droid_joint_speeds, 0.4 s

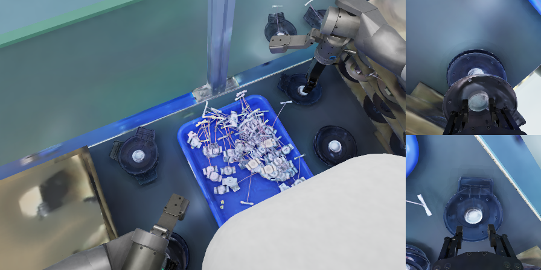R joints 47 53 -63 -70 -1 52 64, 439 -389 54, 1 0 -100, 77 -64 1, 40. L joints -70 55 115 -136 -123 41 64, 158 165 81, 0 -1 -100, -70 -71 1, 31. Camera 113 81 895, 33 -14 -93, -40 -92 0

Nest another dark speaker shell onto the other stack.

[-0.07, -0.15, 0.01, 0.24, 0.01, -0.13, -0.12, 0.44, 0.16, -0.18, 0.02, 0.27, 0.22, -0.05, -0.14, 0.80]
